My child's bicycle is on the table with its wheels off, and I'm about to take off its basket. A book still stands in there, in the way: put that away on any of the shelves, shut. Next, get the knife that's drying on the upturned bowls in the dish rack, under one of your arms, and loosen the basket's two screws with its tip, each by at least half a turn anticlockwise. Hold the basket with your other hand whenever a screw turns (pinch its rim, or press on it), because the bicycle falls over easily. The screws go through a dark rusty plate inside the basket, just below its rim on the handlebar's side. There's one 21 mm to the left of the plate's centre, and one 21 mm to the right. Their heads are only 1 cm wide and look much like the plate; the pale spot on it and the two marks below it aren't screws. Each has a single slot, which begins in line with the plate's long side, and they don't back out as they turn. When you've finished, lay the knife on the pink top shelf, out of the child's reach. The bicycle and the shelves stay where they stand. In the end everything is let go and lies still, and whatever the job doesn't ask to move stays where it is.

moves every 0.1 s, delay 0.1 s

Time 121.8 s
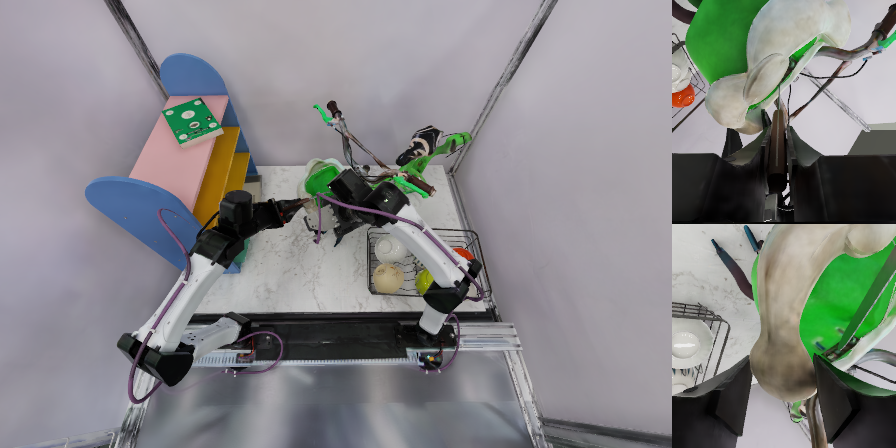C559 R508661360467582547461443572056 L474654359553543573475426562013

L501502501
L500502501
L500502501
L500502501
L500502501
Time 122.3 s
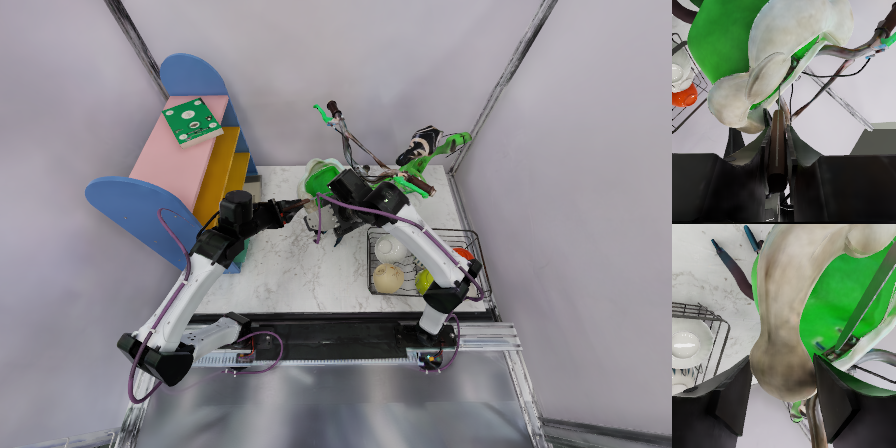C559 R508661360467582547461443572056 L474654359553543573476425562013

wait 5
L500501503506501504490
L500500505511503508490
L500499506517504511490
L500493507521505512490
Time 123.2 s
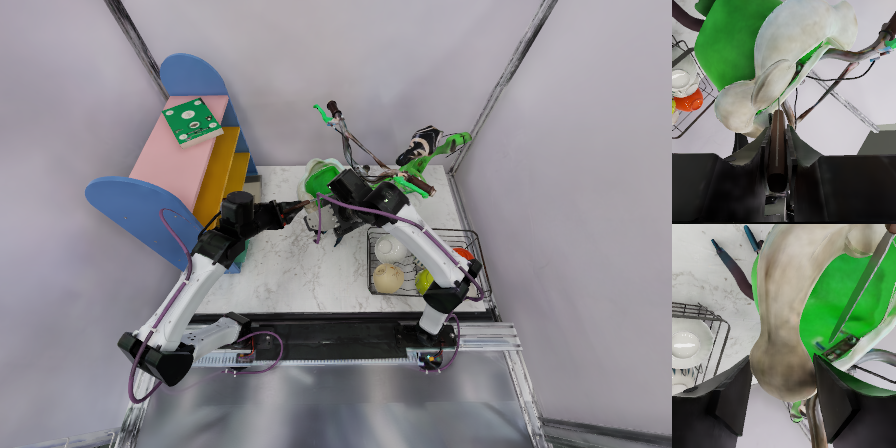C559 R508661360467582547461443572056 L474657359552544573480423561013

L501489507524506513490
L500488506525506513490
L500488505526506514490
L499487505526506514490
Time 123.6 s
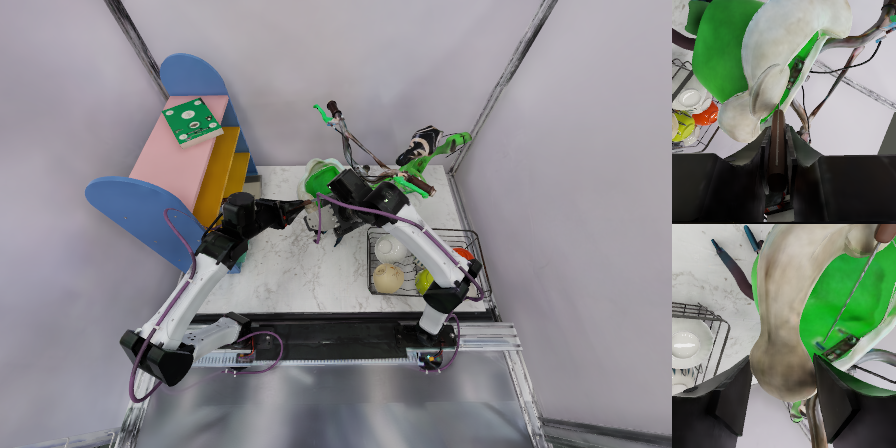C559 R508661360467582547461443572056 L475657361552538576494412548013

L498486504526506514490
L497485504526505514490
L497484504527505514490
L497484504527505514490
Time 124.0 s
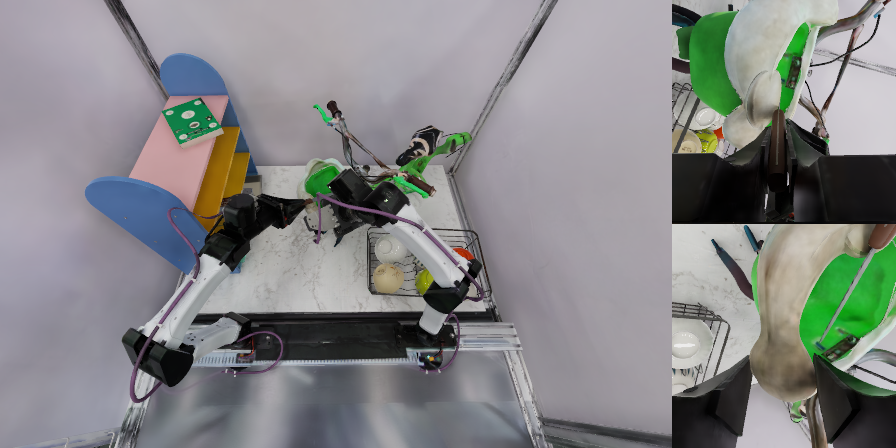C559 R508661360467582547461443572056 L475657363553530579509405530013

L499484502522504510490
L501484501516502505490
L501484499511501502490
L501485498509501500490
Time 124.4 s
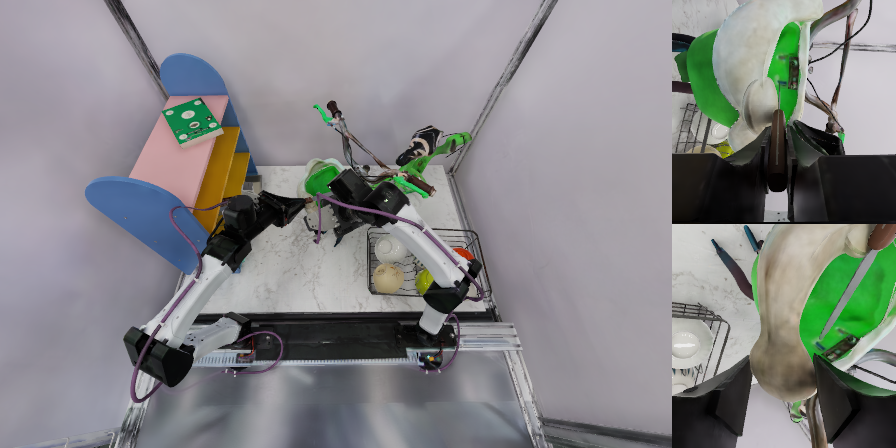C559 R508661360467582547461443572056 L475657364553524581519403516013

L499485499507500499490
L500486498507500499490
L500486498506500499490
L500485498506500499490
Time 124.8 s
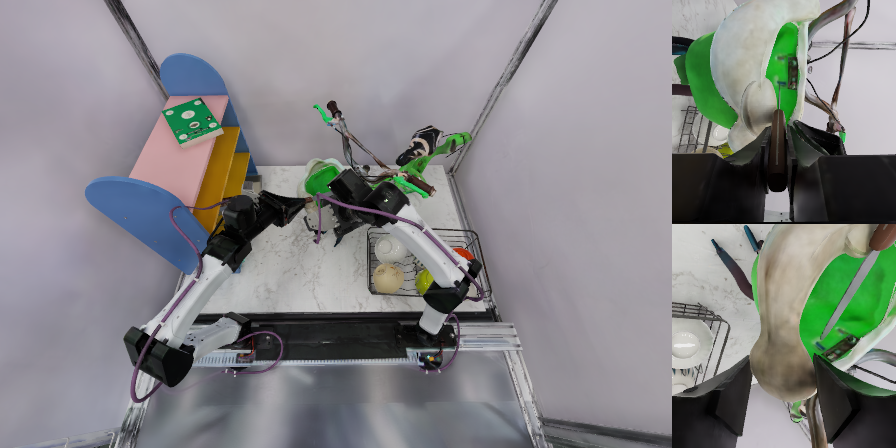C559 R508661360467582547461443572056 L475657364553523582520403515013

L500486498506501499490
L500488498505501499490
L500491498503500499490
L500496499
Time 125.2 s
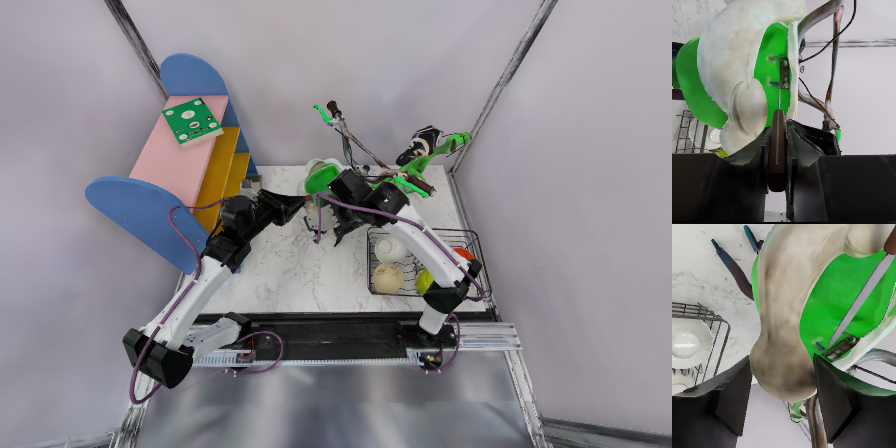C559 R508661360467582547461443572056 L475654364553519582520402510013

L500499500
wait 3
L501500501
L502499501
L502499501
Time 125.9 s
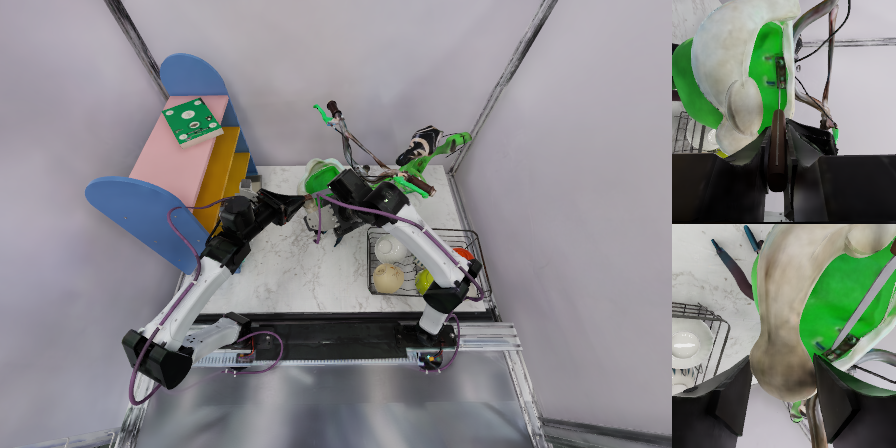C559 R508661360467582547461443572056 L475653364553518583520402509013

L501499501
L500499502
L500499502
L500499502
hold
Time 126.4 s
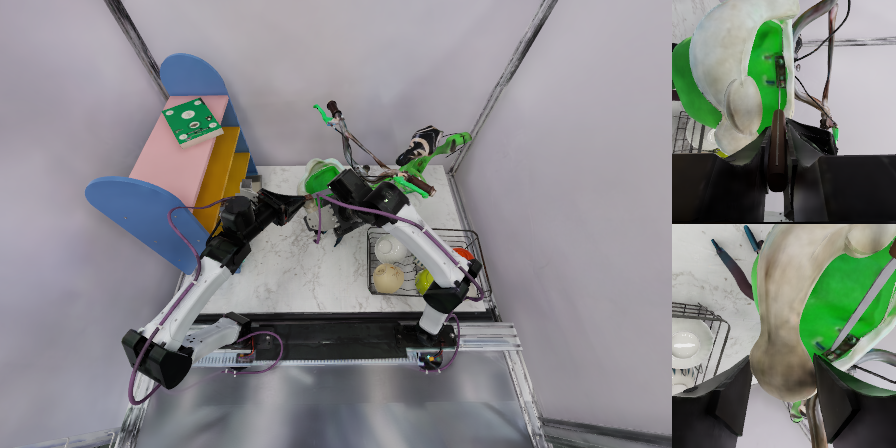C559 R508661360467582547461443572056 L475653363553518583520402509013

hold
hold
hold
hold
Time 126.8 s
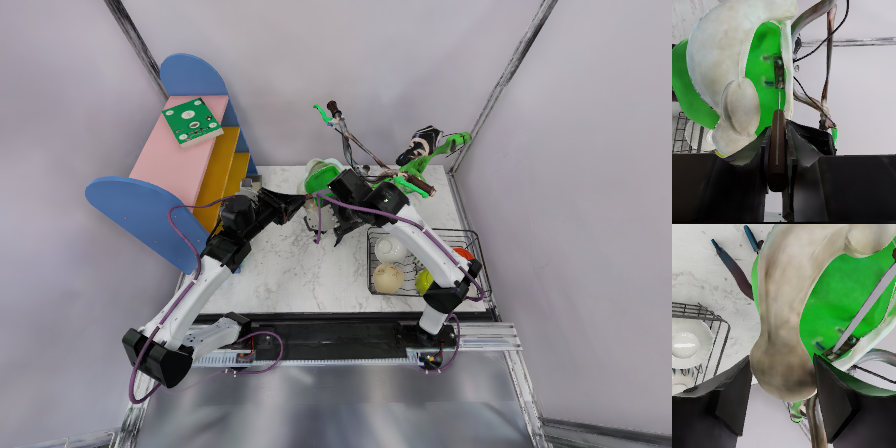C559 R508661360467582547461443572056 L476653364553518583520402509013

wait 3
L501499500501501499490
L501498499
L501498499
L502498499
L501498499
hold
hold
L501498499
L501499499
L501498499
hold
hold
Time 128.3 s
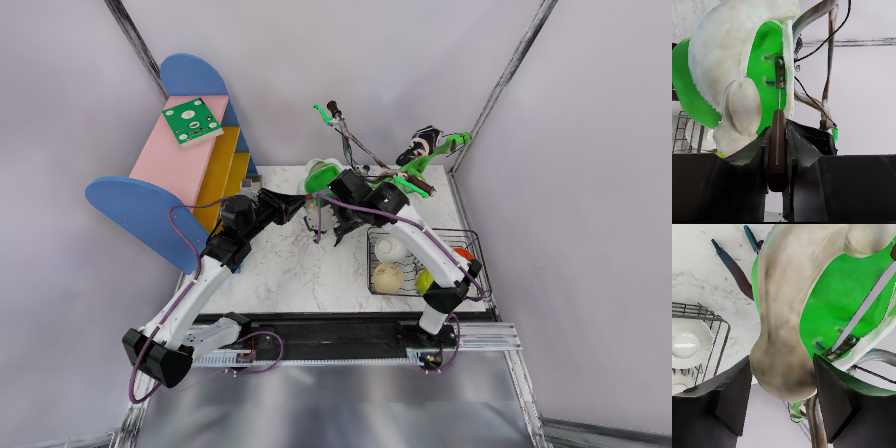C559 R508661360467582547461443572056 L476653364553518582519402509013

hold
hold
hold
hold
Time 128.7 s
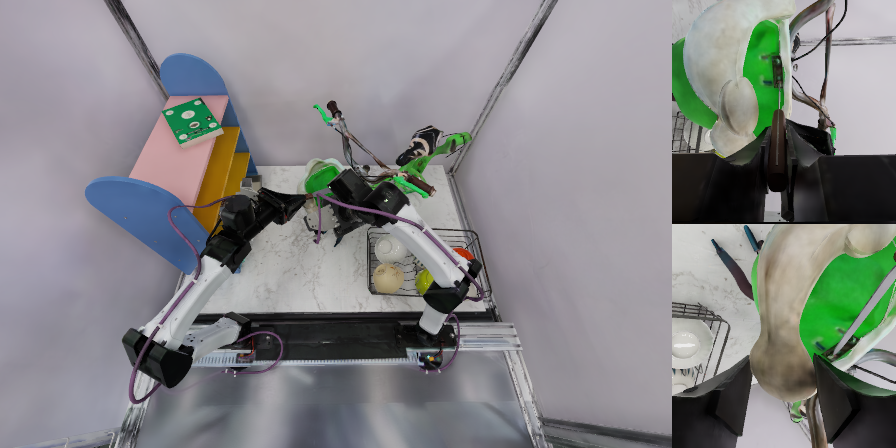C559 R508661360467582547461443572056 L476652364554517582519402508013

L500502500
L500502500
L500502500
L500502500
L500502500
L500502500
L500502500
L499502500
L499502500
L499502500
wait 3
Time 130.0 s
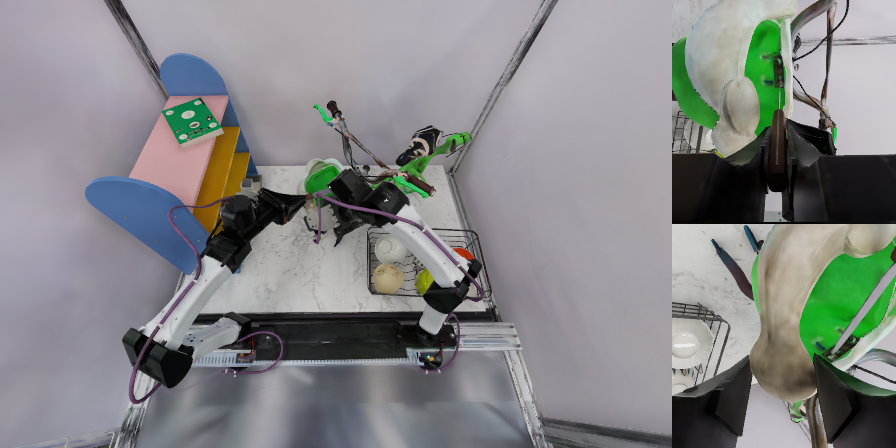C559 R508661360467582547461443572056 L476653364554518582519402508013

hold
hold
L500500500501500502490
L501500499
L503500499
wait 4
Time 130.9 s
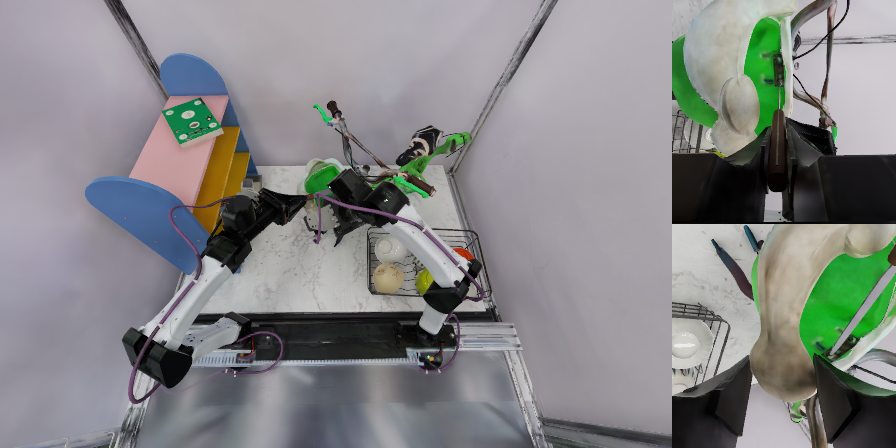C559 R508661360467582547461443572056 L476653363554518582519402508013

hold
L499500501
hold
hold
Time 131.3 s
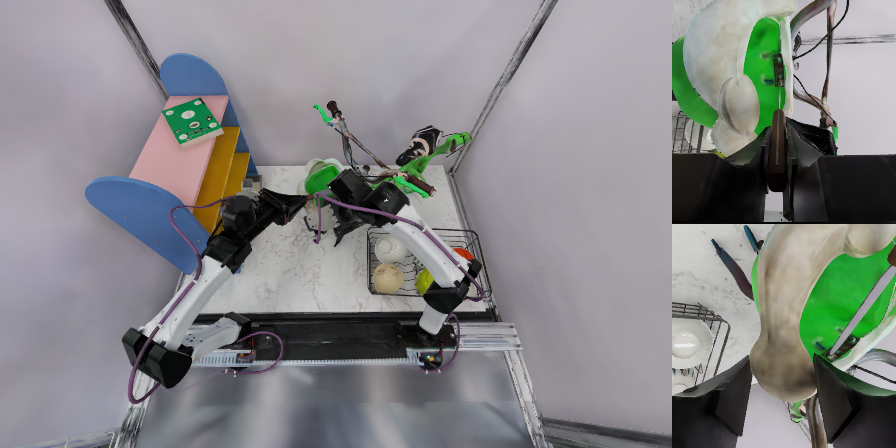C559 R508661360467582547461443572056 L476653363554518582520402508013

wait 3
L499500500501500501490
L500500500
hold
hold
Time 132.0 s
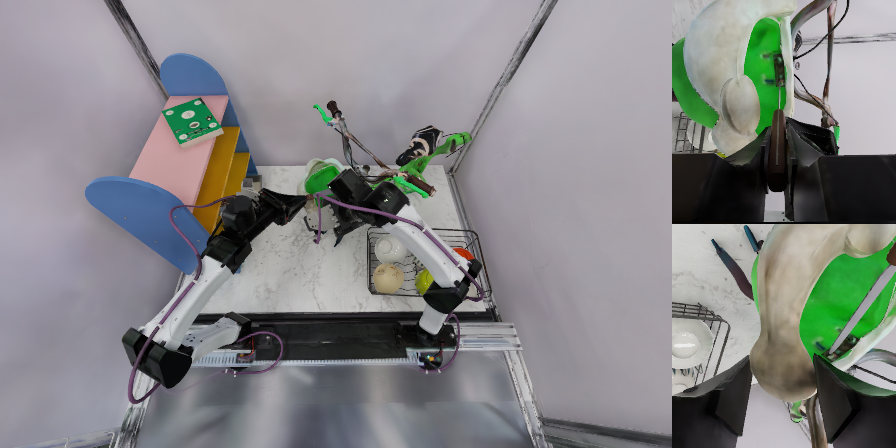C559 R508661360467582547461443572056 L476653363554518582521402507013

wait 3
L502500499
L503500499
L503500499
L502500499
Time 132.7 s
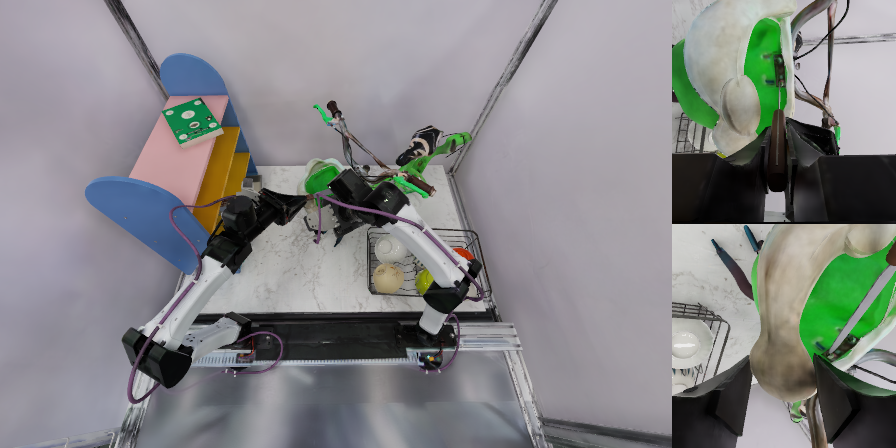C559 R508661360467582547461443572056 L476653363554518583521403507013

hold
hold
hold
hold
hold
hold
hold
hold
L501500500499500499490
L500500500
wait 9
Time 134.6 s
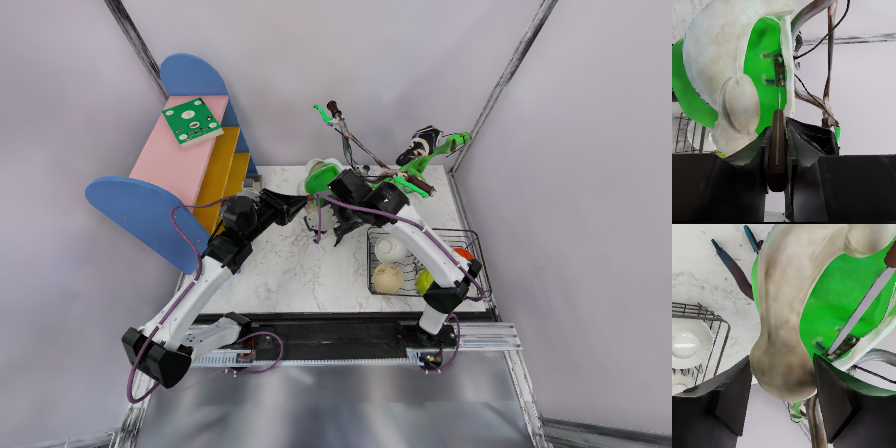C559 R508661360467582547461443572056 L477653363554518583521403507013

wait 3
L499499501500499499490
L499499502
L499499502
hold
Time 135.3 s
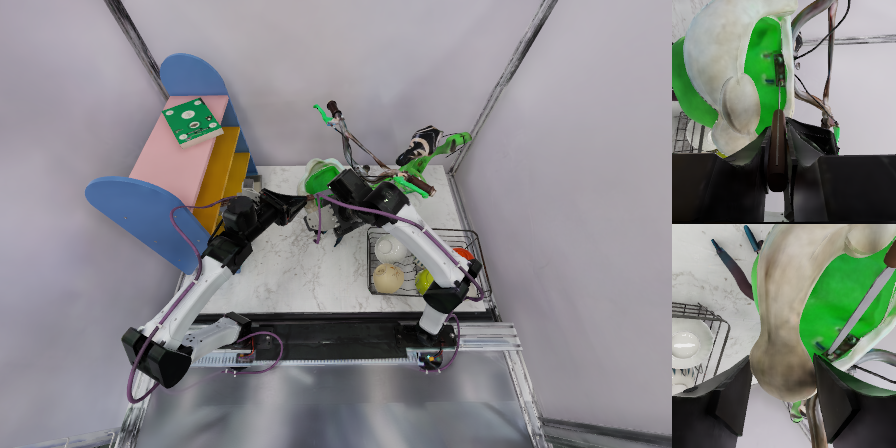C559 R508661360467582547461443572056 L477653363553518583521402508013

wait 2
L499499501
L498499502
L498499502
L498500502
L498499501
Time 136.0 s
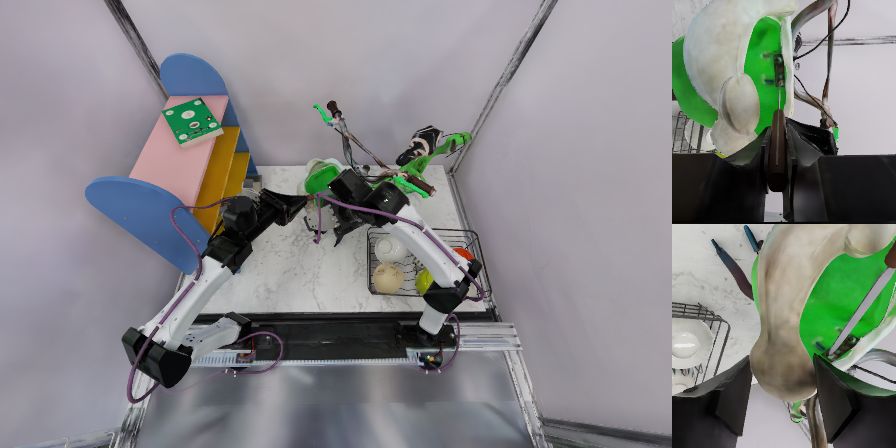C559 R508661360467582547461443572056 L477653363553518583520402508013

L498500501
L499499501
hold
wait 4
L500502499
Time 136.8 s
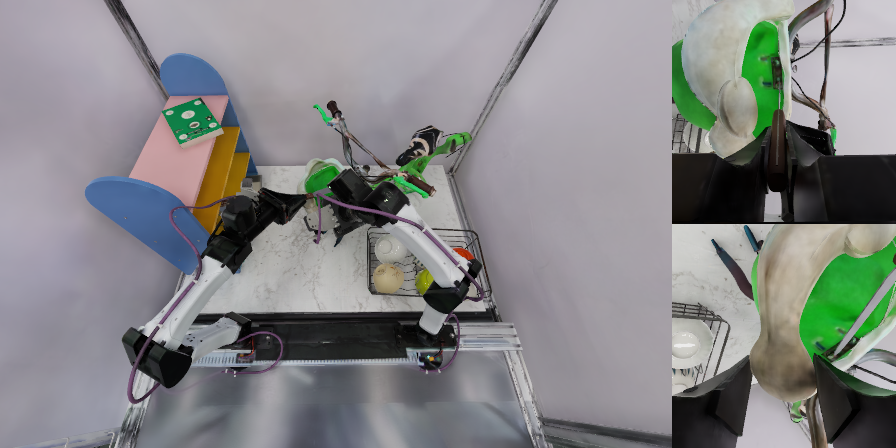C559 R508661360467582547461443572056 L476652364553517583519402507013

L500502499
L499502500501500503490
L498502501503500505490
L498502501503500505490
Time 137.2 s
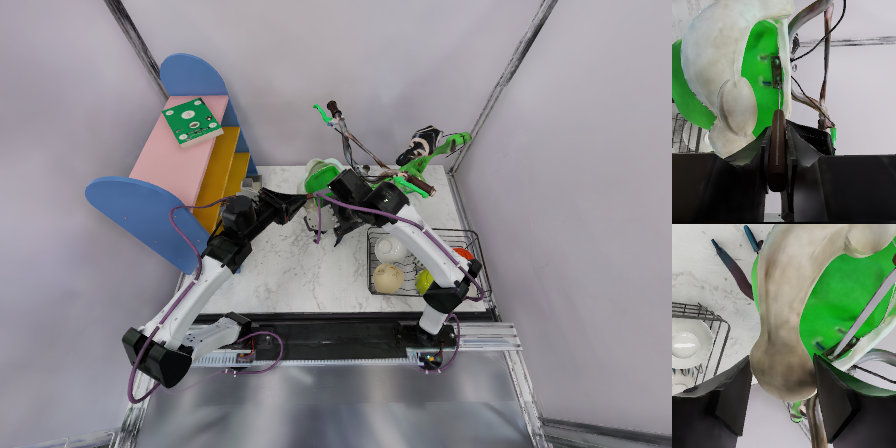C559 R508661360467582547461443572056 L476652364553517583520402507013

L499502501502500504490
L499501500501500503490
hold
hold
